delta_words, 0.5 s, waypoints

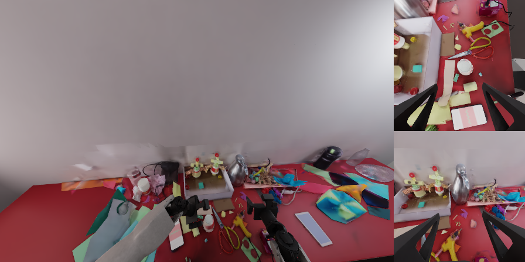R 322 631 297, 2 36 93, 100 -4 -1, 89. L 19 718 263, 54 83 17, 14 11 -98, 89. Base. Camera 894, 0 55 84, 100 0 0

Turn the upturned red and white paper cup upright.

R tipaway 0 L right 59 down 38 near 17 tipnear 1 cw 25 tipleft 21 B500500500
